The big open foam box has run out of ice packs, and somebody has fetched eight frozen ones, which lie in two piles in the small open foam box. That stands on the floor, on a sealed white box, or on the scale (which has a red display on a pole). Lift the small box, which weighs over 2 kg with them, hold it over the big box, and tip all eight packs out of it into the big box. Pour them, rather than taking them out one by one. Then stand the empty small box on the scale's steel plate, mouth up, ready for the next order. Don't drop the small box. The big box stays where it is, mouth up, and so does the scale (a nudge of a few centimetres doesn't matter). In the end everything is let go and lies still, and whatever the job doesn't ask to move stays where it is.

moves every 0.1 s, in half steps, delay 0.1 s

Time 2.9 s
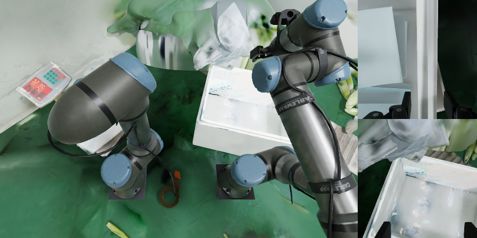C561 R582639390500588548600499501087 L401740374499600501573501431044

L502522498
L502518498
L502518498
L502516498
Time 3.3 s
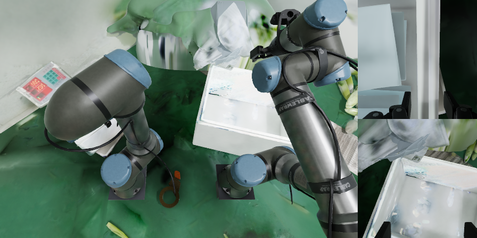C561 R582639390500588548600499501087 L401743374499600501573501431044

L502514498
L503512496
L502512498
L502512498
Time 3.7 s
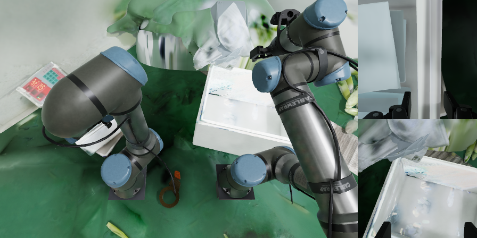C561 R582639390500588548600499501087 L401745374499600501573501431044

L500510498
L503510496
L503508496
L502508498
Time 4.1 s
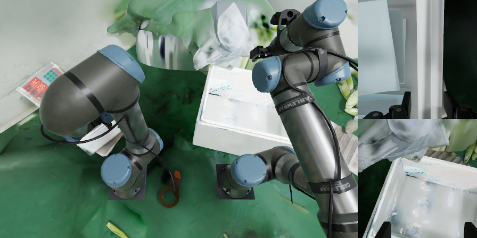C561 R582639390500588548600499501087 L401747374499600501573501431044

L500506498
L502508498
L502506498
L502508498
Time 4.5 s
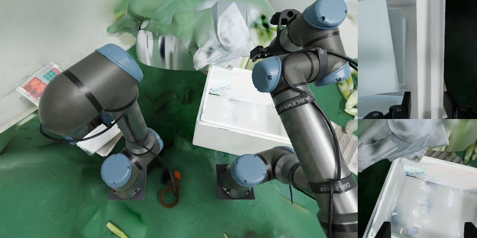C561 R582639390500588548600499501087 L401748374499600501573501431044

L502506498
L502508498
L502508498
L503508496
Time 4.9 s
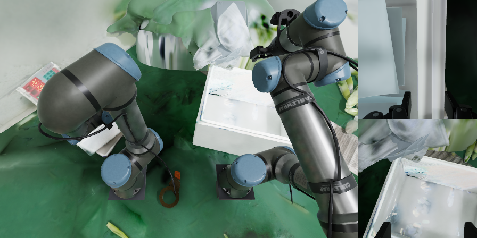C561 R582639390500588548600499501087 L400749374499600501573501431044

L503506496
L503504496
L502504498498502500460
L502502498498502500460
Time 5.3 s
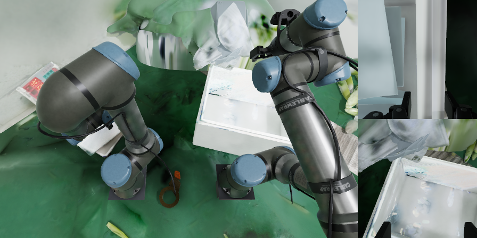C561 R582639390500588548600499501087 L401750374499600501573501431044

L500502498498500500460
L498500500500500500471
L500500500500500500475
L500500500500500500475
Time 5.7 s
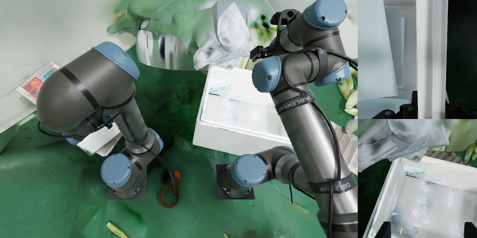C561 R582639390500588548600499501087 L401750374500600500572500431025

L500500500500500500475
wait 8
R507500495 L500488500497500495490
R511500492 L500476500493500493490
R516500486 L498466500489500490490
R516500486 L498464500489500490490
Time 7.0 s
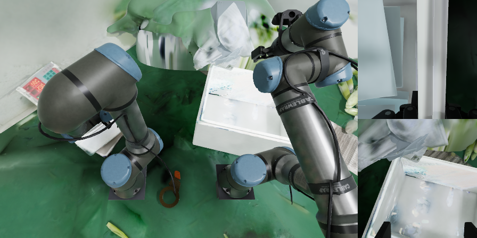C561 R583639389500588548600499501087 L401748373503600497572496431025

R518500487 L498464502489500490490
R516500488 L500466502491500490490
R516500488 L500466502491500490490
R516498488 L500466502491500490490
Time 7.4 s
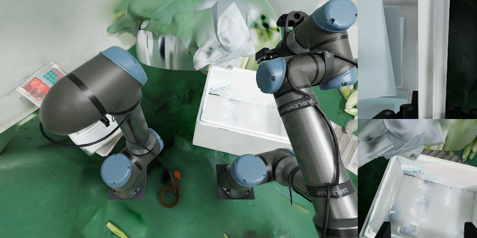C561 R586638387500588548600499501087 L401742373510599490572486432025

R516498488 L498464502490500488490
R516498488 L497464504490500488490
R514496488 L498464502490500488490
R512496490 L497472504493498493490
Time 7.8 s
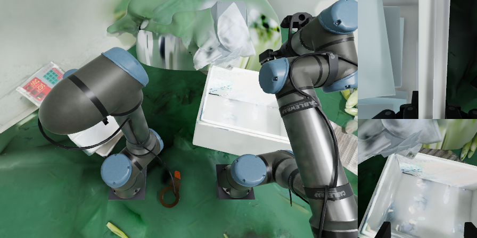C561 R589638385500588548600499501087 L402735373519597483570475433024

R511494492 L497472504491498492490
R511494492 L497470504489500490490
R514494490 L498464502488500488490
R514494488 L498466502488500488490
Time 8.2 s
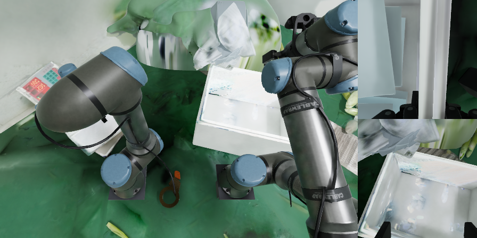C561 R591638383500588548600499501087 L402731373524594477568467435025

R510494491 L497476504493500493490
R509494493 L497476504491500492490
R509494493 L500472502489500490490
R514492490 L498464502486500486490
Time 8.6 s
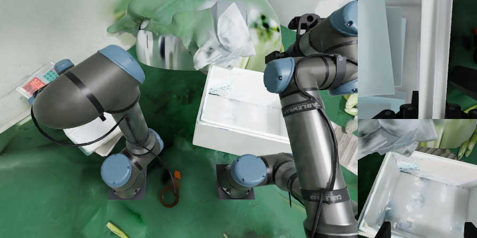C561 R593637381500588548600499501087 L402725373531590470565457438025

R509494493 L497476504491500490490
R509492493 L497476504489500490490
R509492493 L497472504488500488490
R511490492 L498464502483500483490
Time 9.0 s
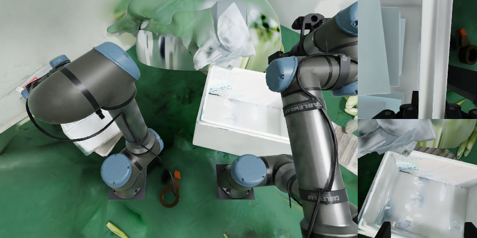C561 R595636380500588548600499501087 L402721372537586464562448441025

R507494495 L498476502489500490490
R509494495 L498476502489500490490
R509494493 L498472502488500488490
R511492492 L498464502483500483490
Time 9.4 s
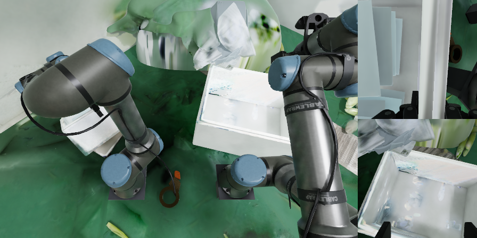C561 R597635379500588548600499501087 L402717372544579458557439445025

R510490491 L500466502486500486490
R511488492 L500466502488500488490
R511488494 L500464502490500488490
R511490494 L498464502488500488490
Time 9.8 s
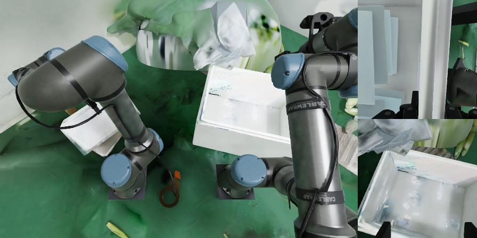C561 R599633378500588548600499501087 L402710372552570451551429452025

R509492493 L500468502489500490490
R509490493 L509474506495498495490
R509488493 L519480507
R509486493 L527480510
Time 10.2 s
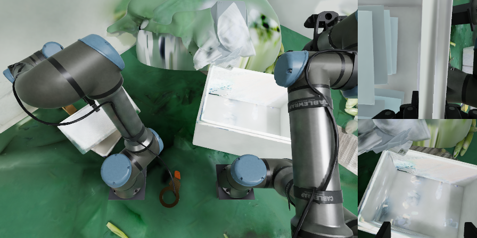C561 R600632376500588548600499501087 L403706373556564447547423456025

R509488493 L527480508498498500490
R509488495 L529480509
R509488495 L527480508498496500490
R509486493 L527478510
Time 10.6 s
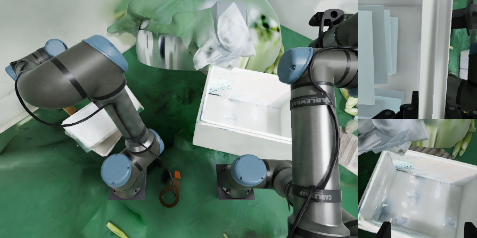C561 R602629375500588548600499501087 L408703374557564447547423457025

R509486493 L525478508
R509486493 L527478510502498502490
R507486495 L527478508
R507486495 L527478508500496502490
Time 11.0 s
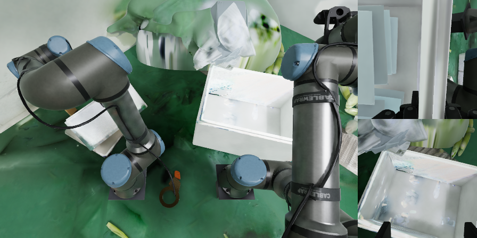C561 R604627374500588548600499501087 L413700376557564448548423457025

R507484497 L527478507
R509484495 L527478508500496500490
R507484495 L527478510
R507484495 L527478508500496500490
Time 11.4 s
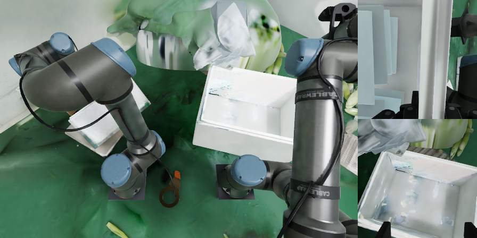C561 R605624373500588548600499501087 L418696377558564449548423459025

R507486497 L525480508
R507484497 L525478508
R505484497 L525478508502498502490
R505482497 L527476508
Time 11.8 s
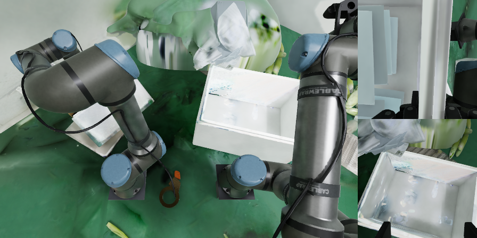C561 R606622372500588548600499501087 L423694378559563450549423460025

R505482497 L527478508502496502490
R507482497 L529478507
R507482497 L527478508500496500490
R507482497 L529478507
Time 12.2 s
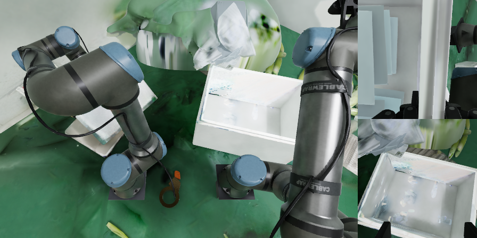C561 R607618372500588548600499501087 L428690379559564451550423460025

R505482497 L525478508500496500490
R503480496 L527478507
R503480496 L525478508502496502490
R504478499 L527476507
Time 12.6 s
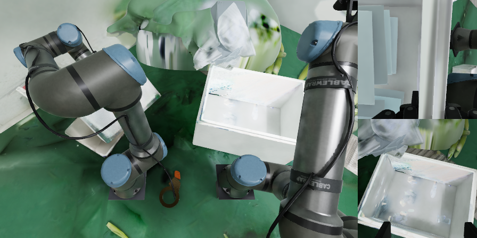C561 R608615371500588548600499501087 L432687380561564452550423461025

R504480499 L527476507502496502490
R504480499 L527476507
R503480496 L527478508
R502478498 L527478507500496500490
